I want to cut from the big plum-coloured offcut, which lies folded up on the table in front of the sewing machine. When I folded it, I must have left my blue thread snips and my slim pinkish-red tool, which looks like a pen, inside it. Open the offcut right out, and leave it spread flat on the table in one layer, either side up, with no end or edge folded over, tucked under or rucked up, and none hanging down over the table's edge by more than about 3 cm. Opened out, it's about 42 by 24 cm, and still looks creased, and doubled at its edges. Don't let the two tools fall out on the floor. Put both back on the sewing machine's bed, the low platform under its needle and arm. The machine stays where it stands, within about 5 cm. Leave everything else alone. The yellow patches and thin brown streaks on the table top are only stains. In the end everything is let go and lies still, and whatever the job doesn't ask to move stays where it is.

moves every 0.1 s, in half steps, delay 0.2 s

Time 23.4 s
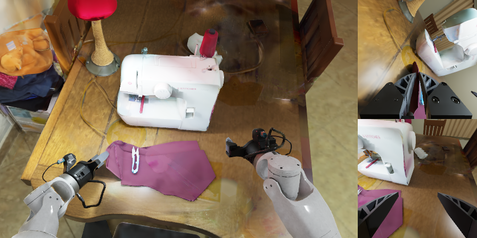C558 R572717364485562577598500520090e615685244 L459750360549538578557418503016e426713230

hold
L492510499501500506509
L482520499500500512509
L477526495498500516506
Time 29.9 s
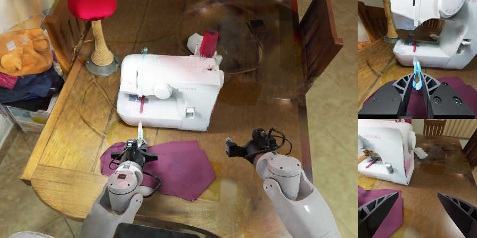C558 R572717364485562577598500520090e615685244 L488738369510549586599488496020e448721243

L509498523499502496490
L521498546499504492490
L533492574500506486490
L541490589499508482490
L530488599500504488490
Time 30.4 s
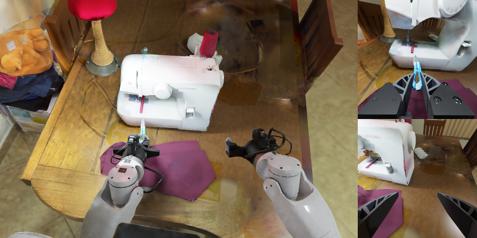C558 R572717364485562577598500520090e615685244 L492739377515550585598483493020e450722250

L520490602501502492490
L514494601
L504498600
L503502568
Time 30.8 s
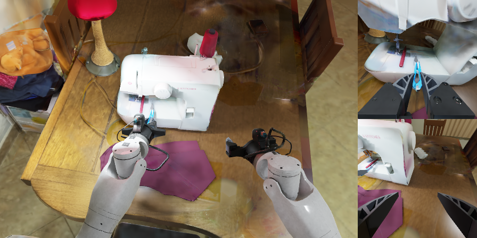C558 R572717364485562577598500520090e615685244 L497739396521550584597476490020e455722266

L501504536
L500508516
L498508512
L499504508
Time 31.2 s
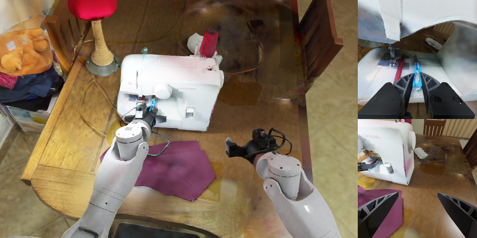C558 R572717364485562577598500520090e615685244 L497740406521549585597476490020e456720276

L499500504
L500500502500500500521
L500500502500500500521
L500500502500500500516
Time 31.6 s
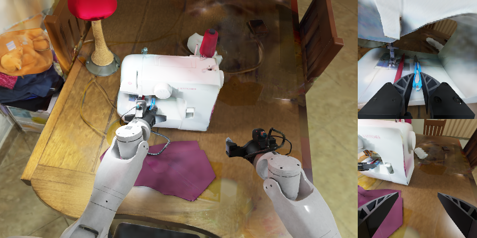C558 R572717364485562577598500520090e615685244 L497741407521549585596476490024e456720277

hold
hold
hold
hold
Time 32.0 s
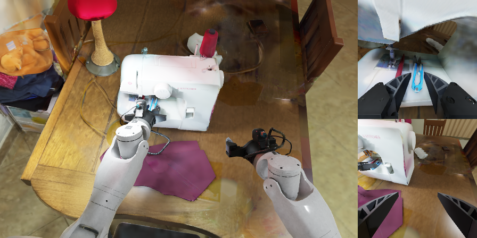C558 R572717364485562577598500520090e615685244 L497740407521549585596476490039e456720275

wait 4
L499490480
L497482462
L496470442
L496464428
L466464418502512500507
L435466414502522500507
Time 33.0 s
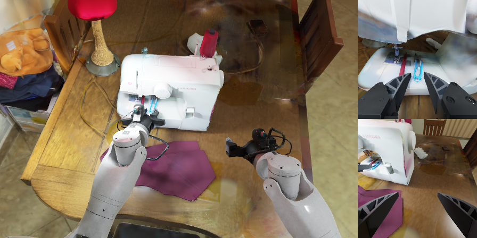C558 R572717364485562577598500520090e615685244 L495735396520549585597476491040e452721268

L401472425501520504512
L398472432501520504509
L386470447501512510512
L377474461499506518509e392466467
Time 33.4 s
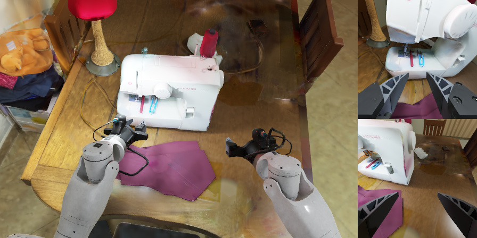C558 R572717364485562577598500520090e615685244 L480728380535549580593475475054e436721256

L379472471499504518513e393458475
L375470475501504520509
L377474475501504520512
L377474475499502518509
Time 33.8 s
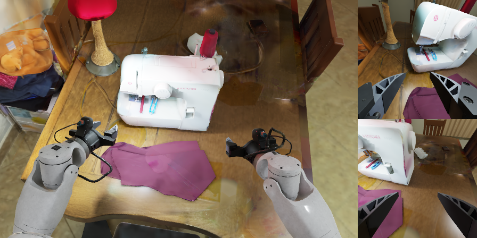C558 R572717364485562577598500520090e615685244 L455723374532554578595486471070e415713249

L388476477498502516511e412424466
L398478480500504516507e419418467
L423490481498504514507
L443494486497502510500
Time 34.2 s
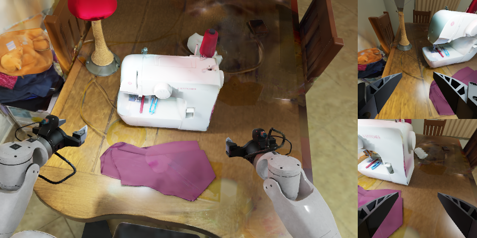C558 R572717364485562577598500520090e615685244 L431717370527557578595497469085e401701243

L473496492e476468489
L492500497e485480496
L504504497
L504500499
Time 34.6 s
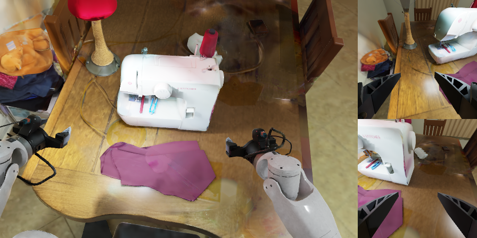C558 R572717364485562577598500520090e615685244 L424717368525559577595500469089e394694240

L504498499
L504498499
L504500499
hold
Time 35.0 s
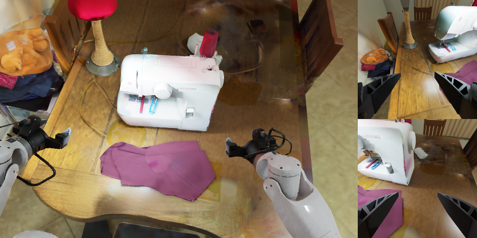C558 R572717364485562577598500520090e615685244 L423717368525559577595501469089e394693240

hold
hold
hold
hold
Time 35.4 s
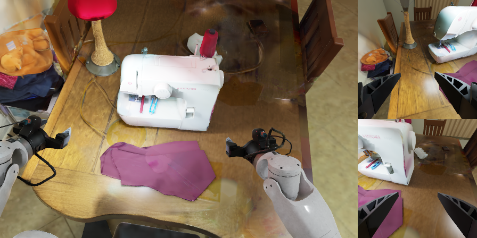C558 R572717364485562577598500520090e615685244 L424717368525559577595501469089e394693240

hold
hold
hold
hold
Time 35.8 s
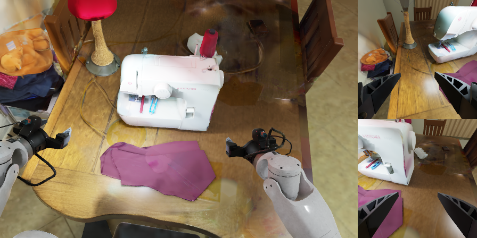C558 R572717364485562577598500520090e615685244 L424717368525559577595501469089e394693240

done
